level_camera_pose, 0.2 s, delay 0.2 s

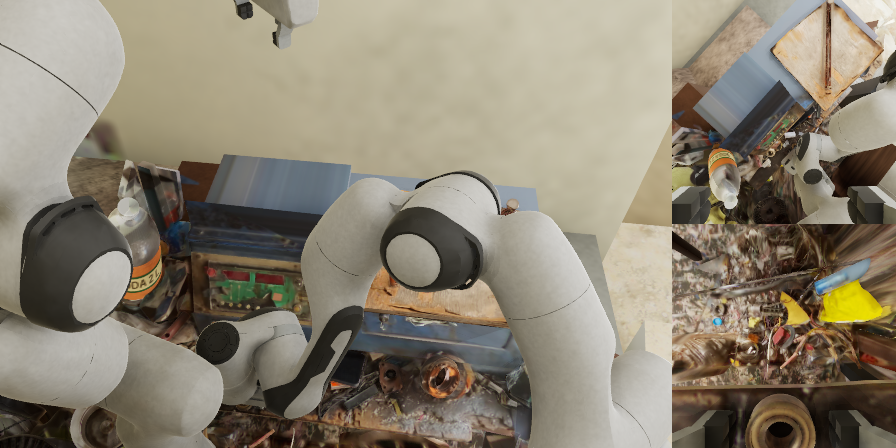R -180 1079 567, 1 98 17, -99 -2 15, 53. L -93 373 714, 0 100 0, 58 0 -81, 77. Camera 1090, 0 72 69, 100 0 0
R455770392501598517401498515053 L477593429500600500558500419077

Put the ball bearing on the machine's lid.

R455769392501598517401498515048 L477593429500600500558500419078
